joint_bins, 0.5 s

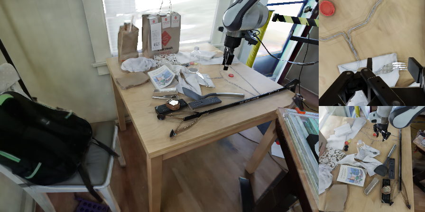R joints -46 29 -9 -117 8 146 -65, 491 348 125, 1 1 -100, -100 -9 -1, 58. Camera -466 484 571, 75 18 -63, 25 -97 2

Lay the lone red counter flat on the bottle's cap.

111 142 126 152 130 116 113 169
